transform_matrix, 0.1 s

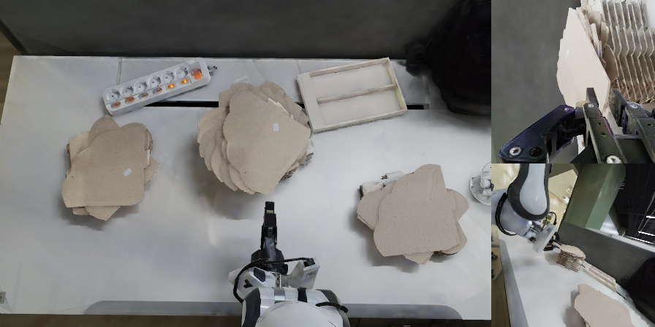R 464 111 176, 95 -5 -31, -31 1 -95, 21. Camera 255 167 1193, 30 0 -95, 0 -100 0
matrix: -0.052 -0.307 0.950 0.464 -0.999 0.012 -0.051 0.111 0.004 -0.952 -0.307 0.176; gripper: 0.021

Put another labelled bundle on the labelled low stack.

matrix: -0.043 -0.250 0.967 0.472 -0.999 0.010 -0.041 0.111 0.000 -0.968 -0.251 0.168
